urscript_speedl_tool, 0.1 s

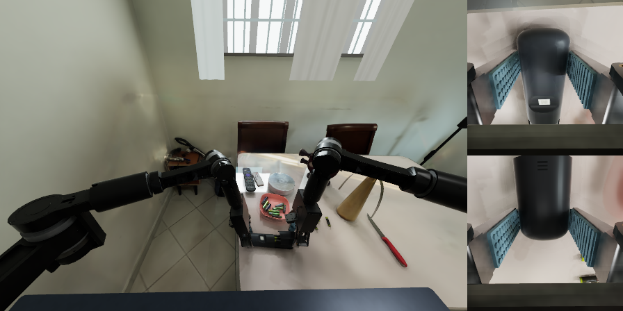R 229 571 297, 0 100 0, 6 0 100, 50. L 67 605 308, 26 96 -2, 6 1 100, 46. Base. Camera 623, 0 57 82, 100 -1 0

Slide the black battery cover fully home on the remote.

speedl(in_tool([0.000, 0.000, 0.000, 0.00, 0.00, 0.00]), a=5) # right
rq_move(118) # right
speedl(in_tool([0.000, 0.000, 0.000, 0.00, 0.00, 0.00]), a=5) # left
rq_move(165) # left
set_base([0.000, 0.000, 0.00])
